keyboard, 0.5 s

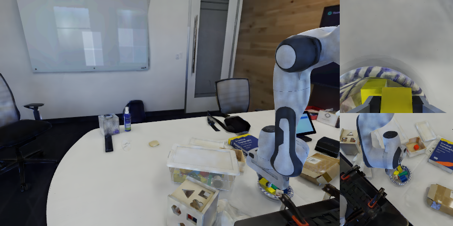R 457 602 728, 13 99 7, -42 -1 91, 30. Camera 660, 1 35 94, 100 -2 0

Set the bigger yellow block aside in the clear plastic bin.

> r3 x8
